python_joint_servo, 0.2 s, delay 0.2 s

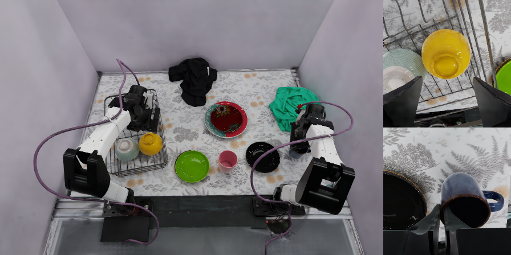R joints -20 75 49 -44 -2 -7, 235 -390 90, 34 -9 -94, -22 -98 2, 6. L joints -14 85 70 -54 -1 -5, 294 231 143, 35 -8 -93, -14 -99 3, 72. Camera -181 17 960, 51 2 -86, 0 -100 -3
right.servo_j([-0.356, 1.312, 0.862, -0.771, -0.037, -0.124])
right.gripper.move(0.006)
left.servo_j([-0.246, 1.478, 1.220, -0.945, -0.011, -0.095])
left.gripper.move(0.072)

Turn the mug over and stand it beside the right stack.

right.servo_j([-0.361, 1.322, 0.832, -0.768, -0.024, -0.134])
right.gripper.move(0.000)
left.servo_j([-0.259, 1.496, 1.193, -0.955, -0.027, -0.092])
left.gripper.move(0.071)
